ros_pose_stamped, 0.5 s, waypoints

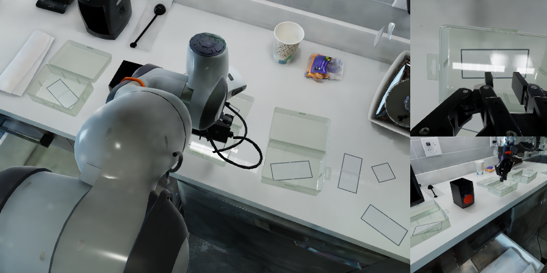R 466 -111 79, 0 0 -100, 21 98 0, 26. Camera -1 -151 962, 45 4 -89, 9 -100 0
pose: {position: {x: 0.4663, y: -0.1107, z: 0.0791}, orientation: {x: 0.106, y: 0.994, z: 0.000, w: 0.002}}
gripper: {position: 0.0262}

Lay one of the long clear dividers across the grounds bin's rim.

pose: {position: {x: 0.4675, y: -0.1116, z: 0.0152}, orientation: {x: 0.106, y: 0.994, z: -0.001, w: 0.001}}
gripper: {position: 0.0256}
